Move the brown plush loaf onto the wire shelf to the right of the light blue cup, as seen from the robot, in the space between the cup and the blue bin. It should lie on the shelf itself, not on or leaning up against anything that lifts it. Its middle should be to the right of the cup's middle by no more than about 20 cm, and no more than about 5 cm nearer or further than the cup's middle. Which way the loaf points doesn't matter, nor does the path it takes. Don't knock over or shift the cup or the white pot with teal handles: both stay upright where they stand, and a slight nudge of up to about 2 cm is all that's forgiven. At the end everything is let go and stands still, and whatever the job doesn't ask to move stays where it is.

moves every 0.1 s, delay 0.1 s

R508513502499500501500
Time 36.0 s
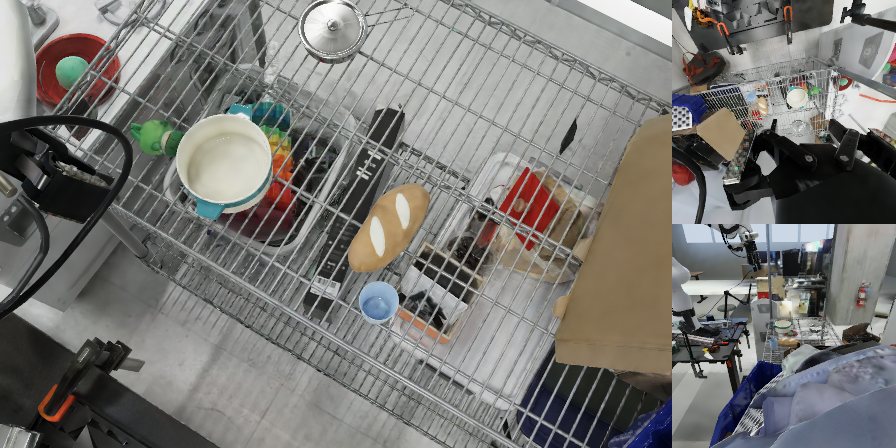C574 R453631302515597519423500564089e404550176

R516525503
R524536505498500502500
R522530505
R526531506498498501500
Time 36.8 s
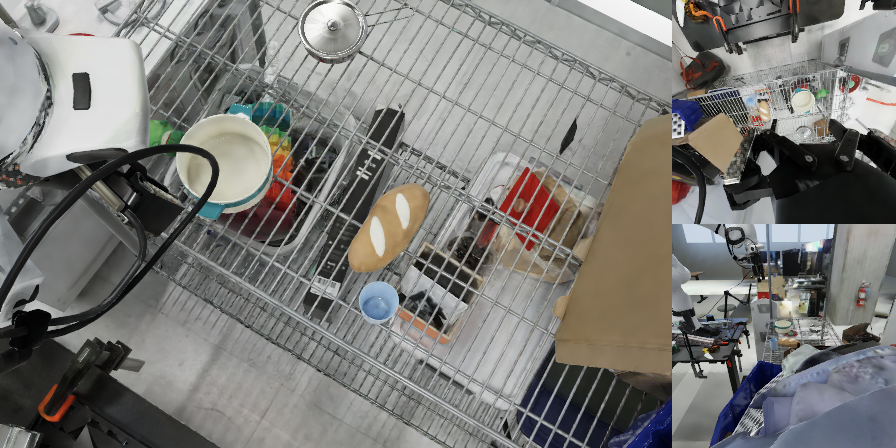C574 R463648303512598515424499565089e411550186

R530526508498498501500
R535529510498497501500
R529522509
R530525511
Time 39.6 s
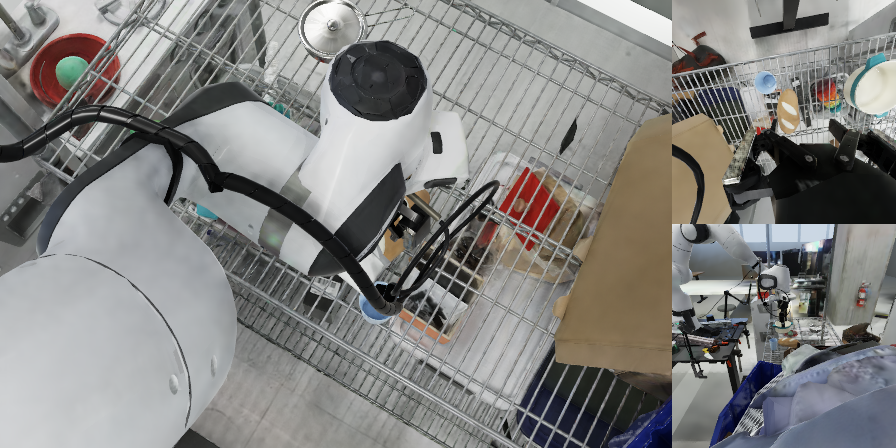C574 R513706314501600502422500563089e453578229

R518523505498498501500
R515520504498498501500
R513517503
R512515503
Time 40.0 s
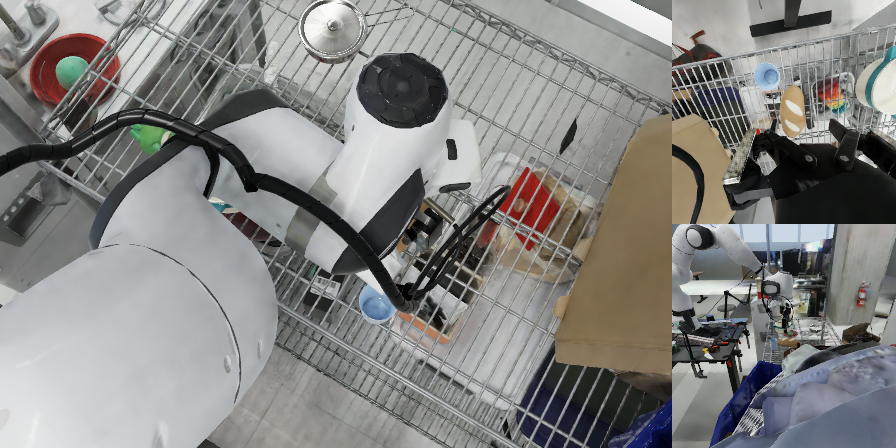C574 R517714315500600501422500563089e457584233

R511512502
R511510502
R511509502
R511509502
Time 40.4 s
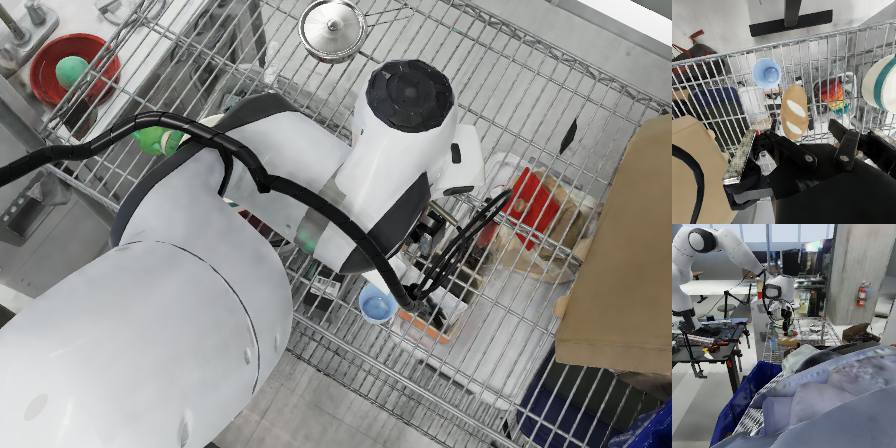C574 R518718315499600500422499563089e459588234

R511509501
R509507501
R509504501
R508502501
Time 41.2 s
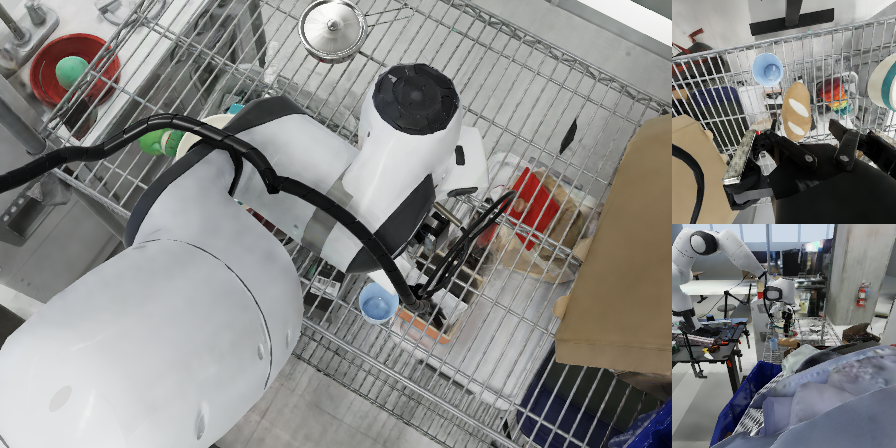C574 R519720316500600500422500562089e460590235

R504501500
hold
hold
hold
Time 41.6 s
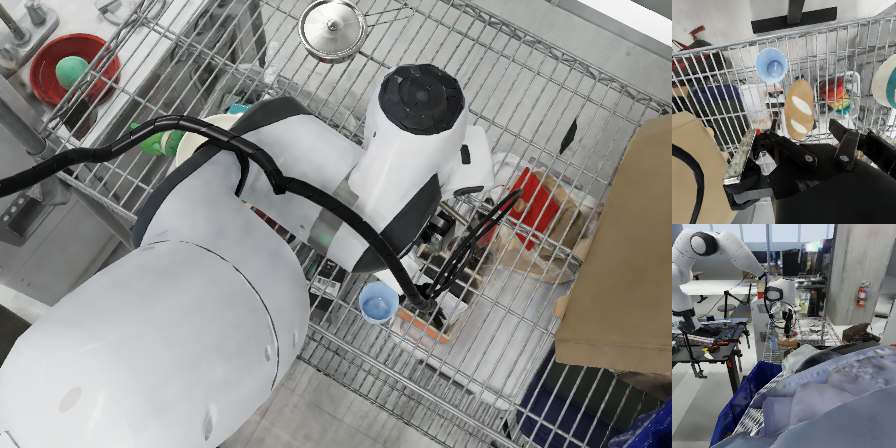C574 R521721316500600500421500562089e461591235

hold
hold
hold
hold
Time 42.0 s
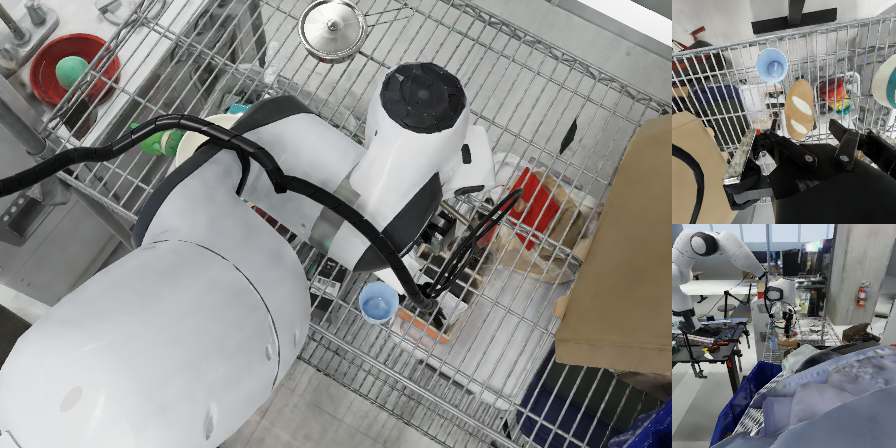C574 R521721315500600499421500562089e461592236

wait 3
R499513501500501500500
R499524502500502500500
R499532504500503500500
R501527506501503499500
R504525507502503498500
R505521507502503498500
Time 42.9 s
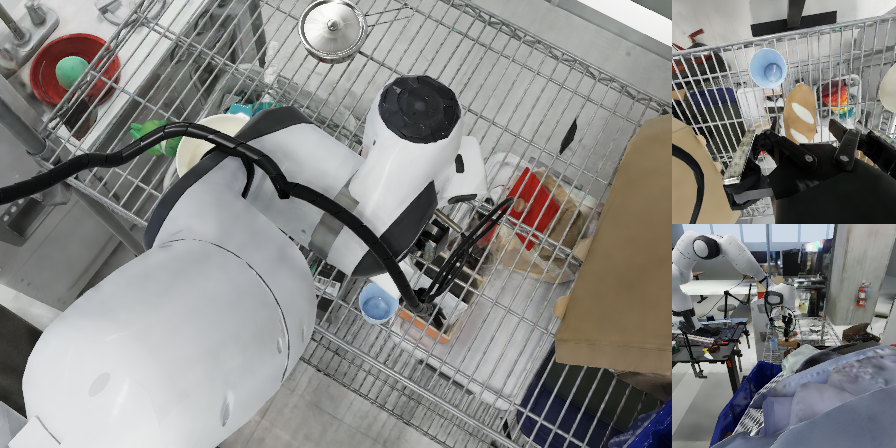C574 R519729315498600498421500561089e462595237

R505519506502503498500
R505517506501503498500
R505515506501503498500
R506513506501503497500
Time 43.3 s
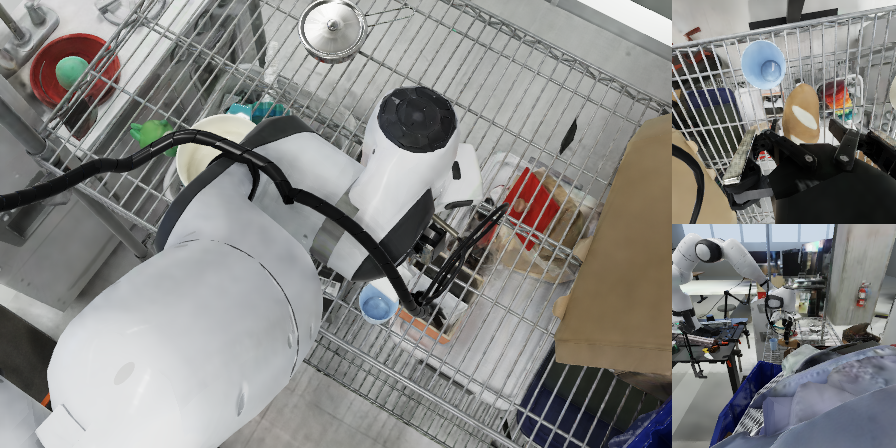C574 R519733315498600498421499561089e463598238

R506512505502503497500
R505512505502503497500
R505512504501503497500
R505509504501503497500
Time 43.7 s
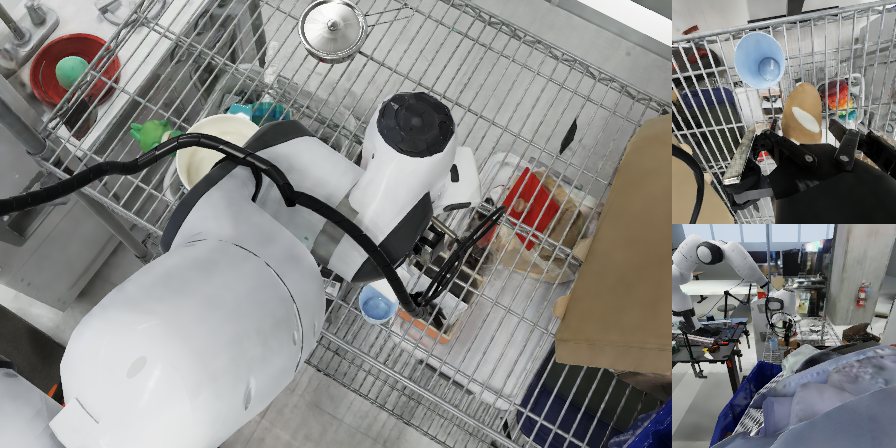C574 R519736316498600498421499561089e464600239

R506506504501503497500
R506504504501503497500
R505503504501503497500
R505503503501503498500
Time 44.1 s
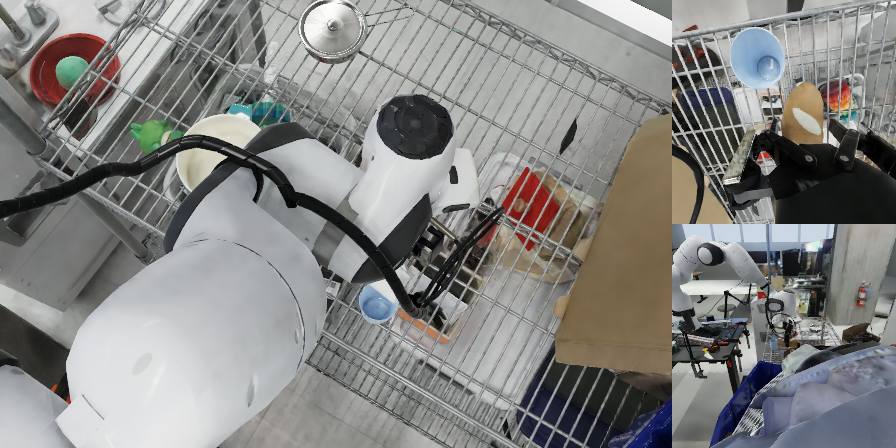C574 R519737316498600498421499561089e464601239

R505503503501503498500
R504503502501503498500
R503502502
hold
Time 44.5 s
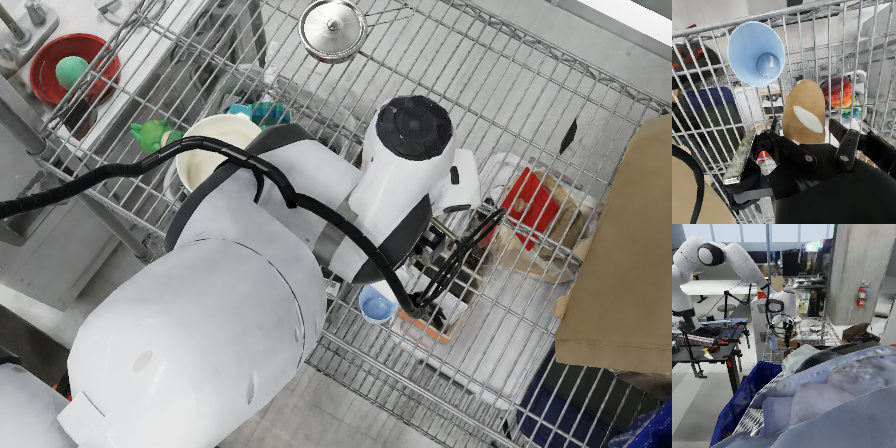C574 R521738316500600499423500563089e464602240

hold
hold
hold
R500499499500500500460
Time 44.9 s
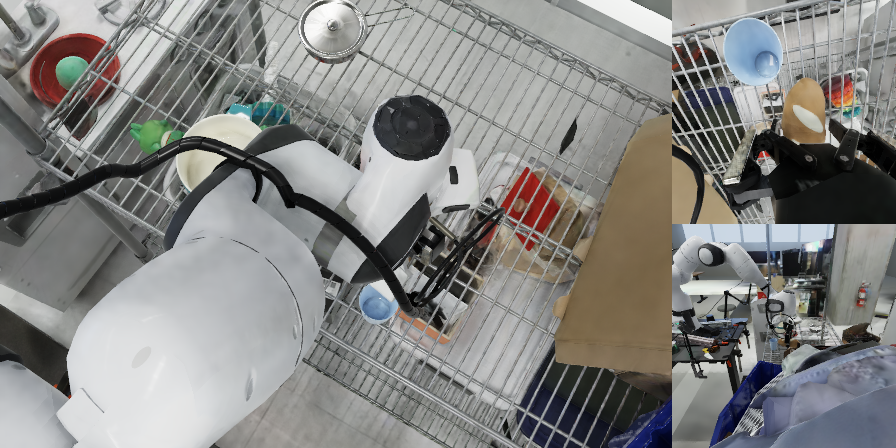C574 R521738317500600499423500564089e464602240

R499499499500500500460
R499499499500500500460
R499499499500500500460
R499499499500500500460
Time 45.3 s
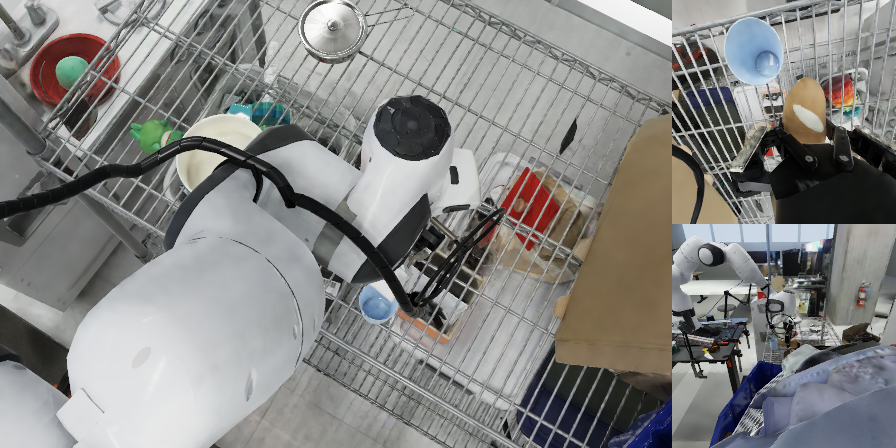C574 R521738317500600500423500564058e464602240

R499499499500500500460
R498499499500500500460
R498499498500500500460
R499477497500500500460
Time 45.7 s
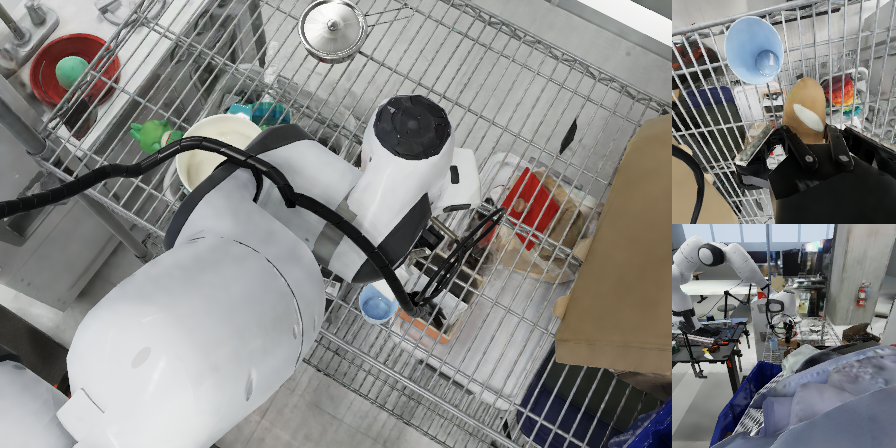C574 R521738317500600500423501564050e463601240

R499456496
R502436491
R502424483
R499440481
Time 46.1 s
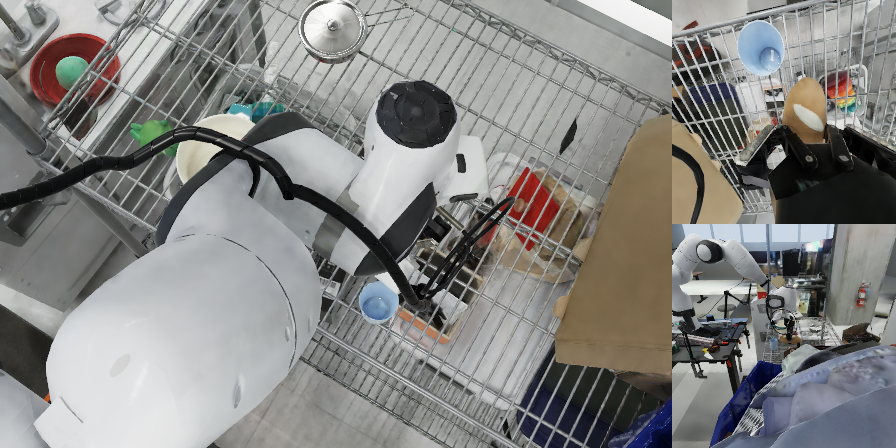C574 R523726318502600501423501564042e462596238

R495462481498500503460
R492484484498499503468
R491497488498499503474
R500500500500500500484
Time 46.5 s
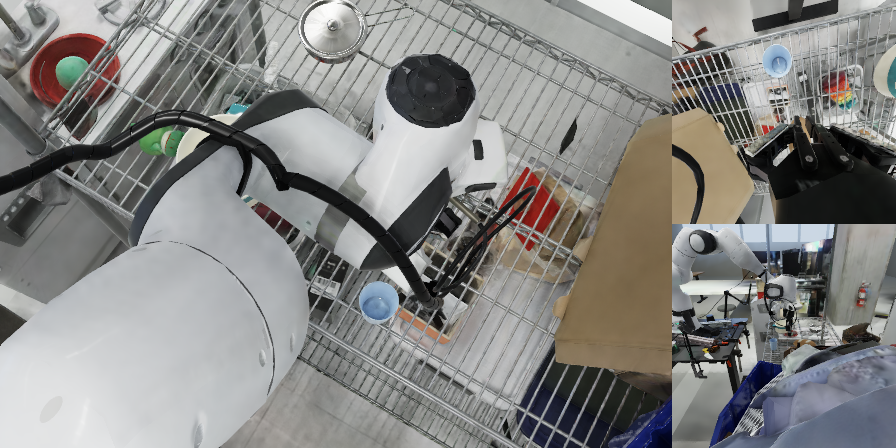C574 R524717315502600500424502565007e460589234

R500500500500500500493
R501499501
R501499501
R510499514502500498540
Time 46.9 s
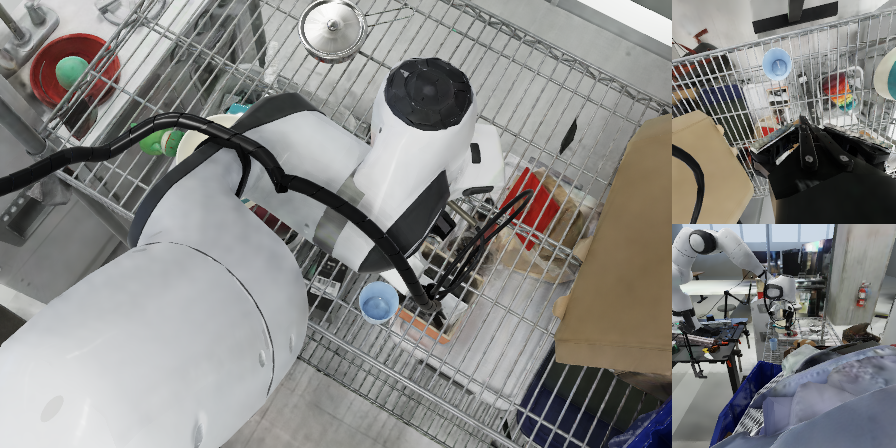C574 R524717315502600500424502565000e460589235

R519499526504499497540
R521499529505499497540
R526502535505499497540
R526505537505499497540
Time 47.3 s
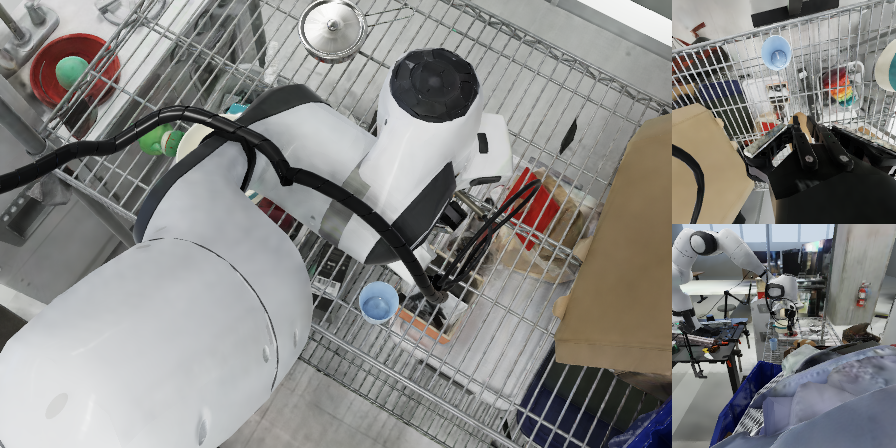C574 R527715320505600503424502565030e461591236

R526507537505498497540
R520507530504498498540
R517508527504498498540
R516508524503498499532
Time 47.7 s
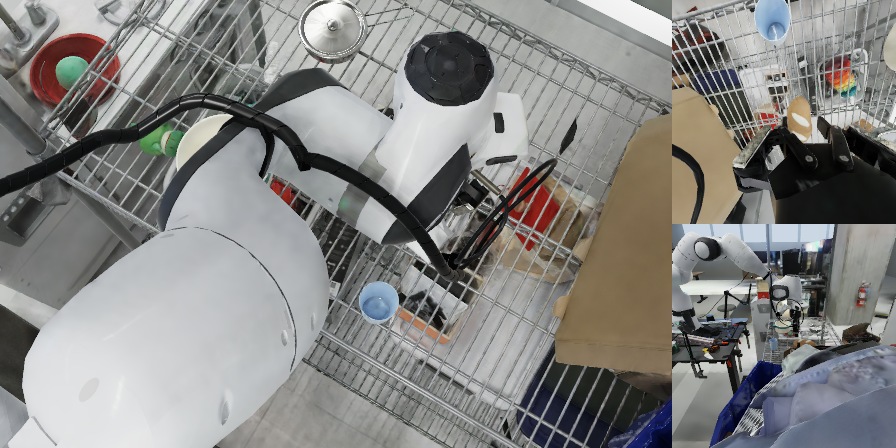C574 R532716326507600506424501565061e462597238

R515508523503498499523
R514507521502498499514
R512507518502498499505
R510506517
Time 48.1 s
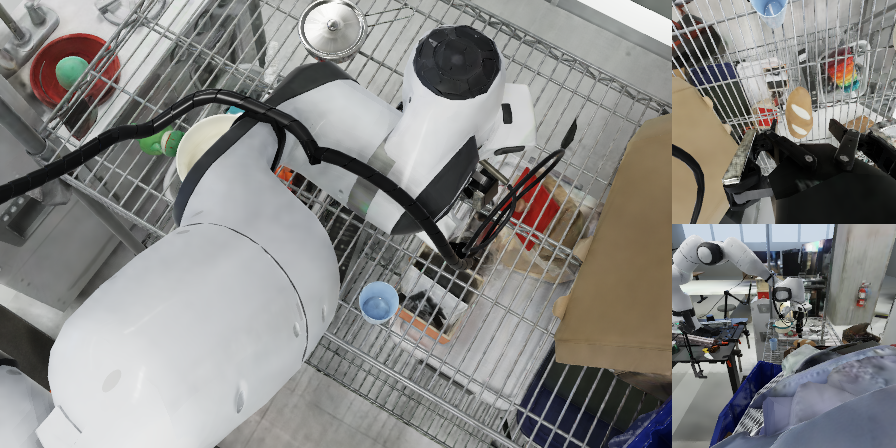C574 R536718331509599509424501565089e464602240

R509505515
R509505515
R508505513501497500500
R507504511
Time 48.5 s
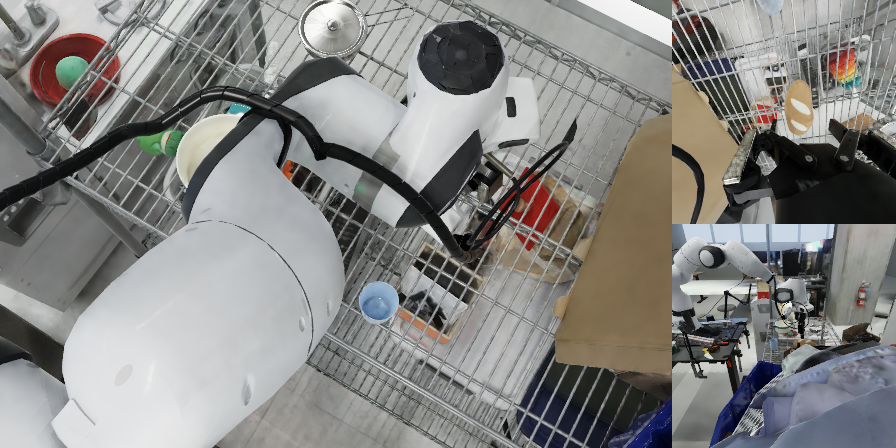C574 R538719334510599510424501565089e464605241

R505503508
R504502507
R503502506
R502501505
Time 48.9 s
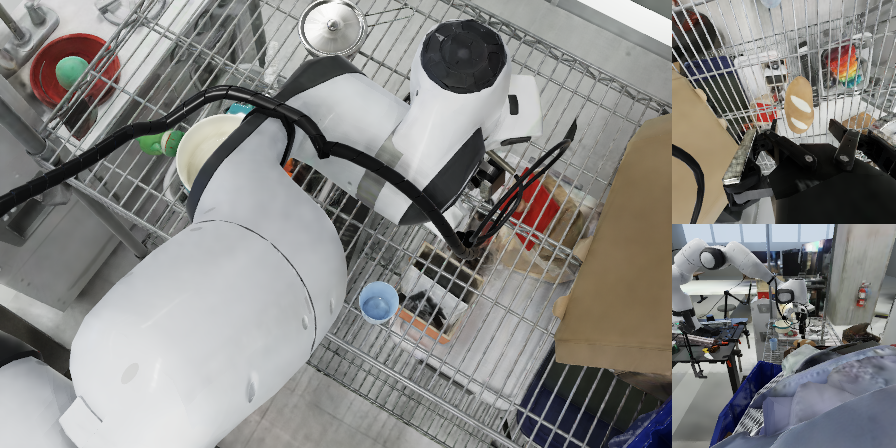C574 R538719335510599511424501565089e465607241

R502502504
R501502503
R501501502
hold
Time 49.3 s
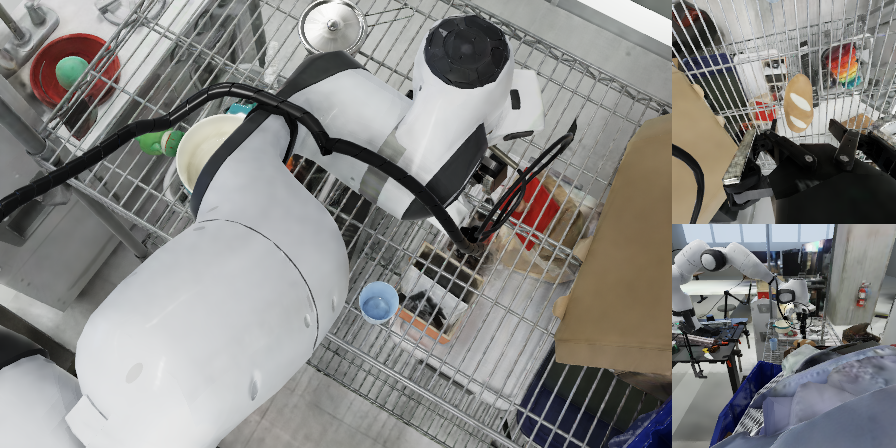C574 R539720336510599510422501563089e465608241

hold
hold
hold
hold
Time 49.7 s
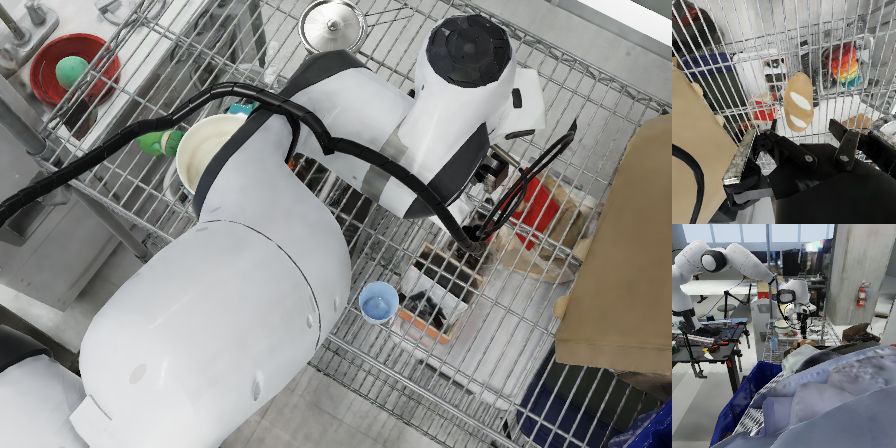C574 R539720336509599511422501563089e465609242

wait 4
R499514500
R499525501500498500500
R499533502
R501527504
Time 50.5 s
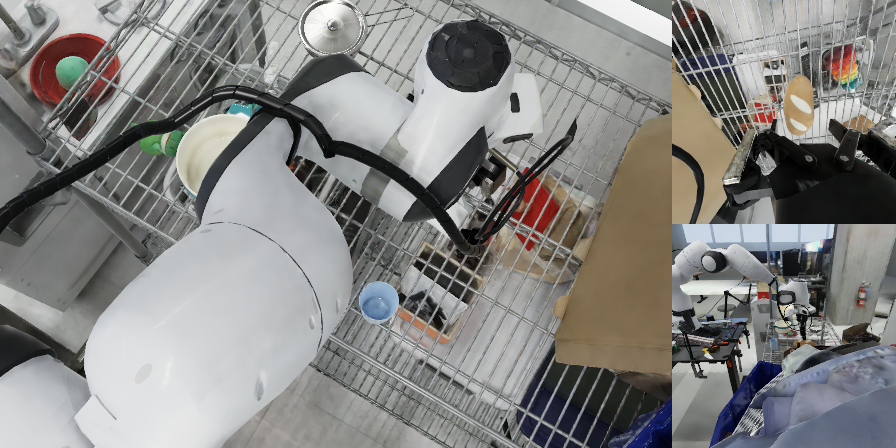C574 R538724335508599509422500562089e466611242

R504524506
R506520507
R506517507
R506516507502499498500
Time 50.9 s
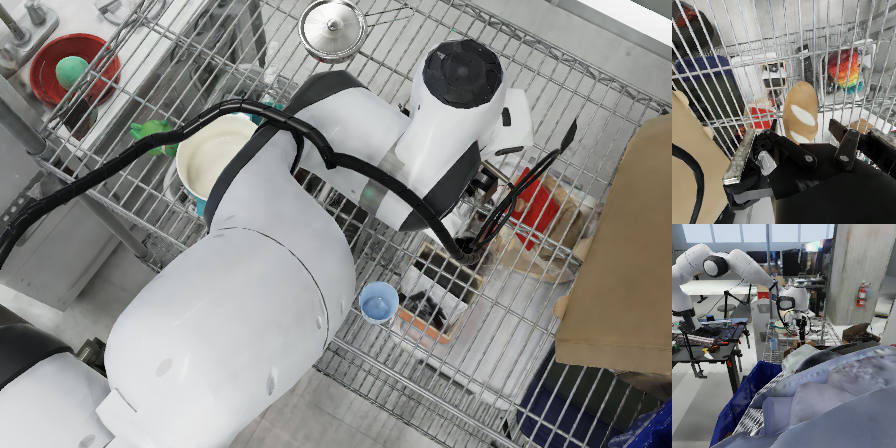C574 R537731335507599509421500562089e466615243

R505514507502499498500
R505513507502499498500
R505512507502499498500
R505512507502500498500
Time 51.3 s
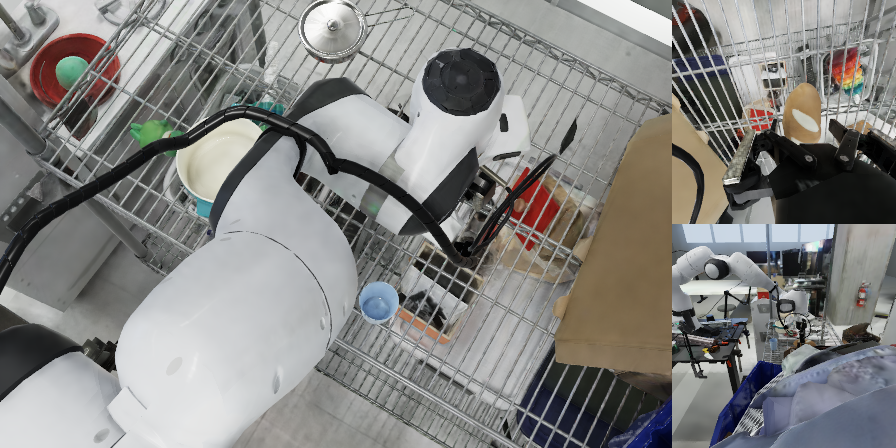C574 R537734335507599509421500561089e467618243

R505511507502500498500
R505508507502500498500
R505505507502500498500
R505503507502500498500
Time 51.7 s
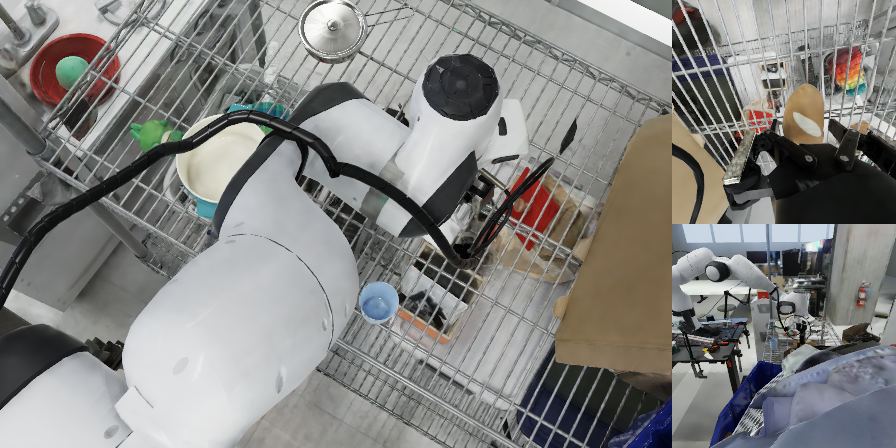C574 R538737335507599509421500561089e467621243

R504502506502500498500
R504502506502500498500
R503502505
R503502505
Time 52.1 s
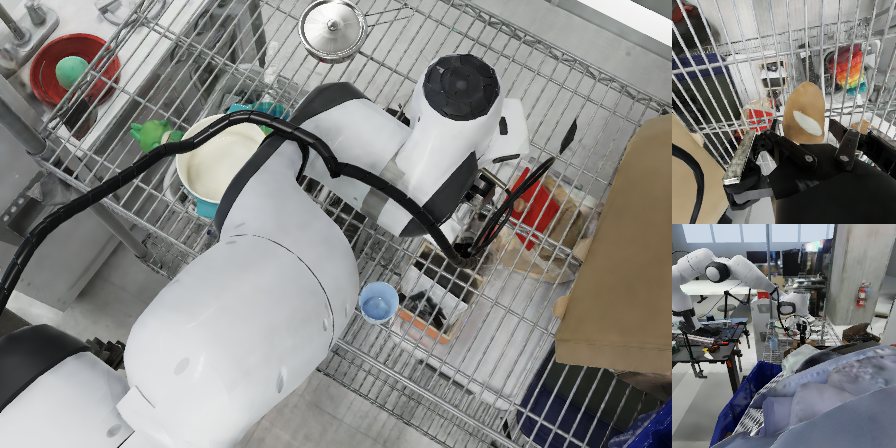C574 R538737336507599510421500561089e467621243

R502502503
R501501502
hold
hold
